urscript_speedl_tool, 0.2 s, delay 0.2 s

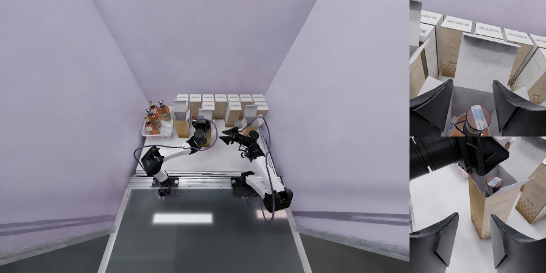R 126 647 415, -87 1 49, 49 2 87, 46. L -12 641 535, -5 -11 99, 98 -21 3, 57. Camera 956, 1 85 53, 100 -1 0

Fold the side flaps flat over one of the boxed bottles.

speedl(in_tool([0.000, 0.000, 0.000, 0.00, 0.00, 0.00]), a=5) # right
rq_move(127) # right
speedl(in_tool([-0.022, -0.052, -0.006, -0.06, -0.20, 0.29]), a=5) # left
rq_move(134) # left
